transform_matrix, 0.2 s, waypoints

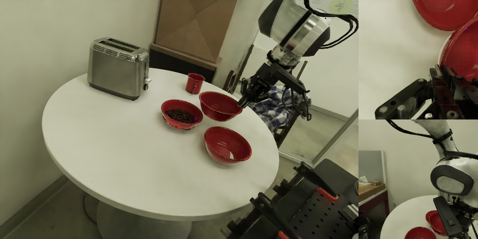R 482 -203 134, 16 29 -94, 52 79 33, 8. Camera 170 419 433, 58 -60 -55, -59 -78 23
matrix: -0.840 0.519 0.155 0.482 0.541 0.789 0.291 -0.203 0.029 0.329 -0.944 0.134; gripper: 0.008

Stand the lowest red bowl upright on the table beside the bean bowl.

matrix: -0.836 0.521 0.173 0.485 0.549 0.791 0.270 -0.135 0.004 0.321 -0.947 0.140; gripper: 0.000
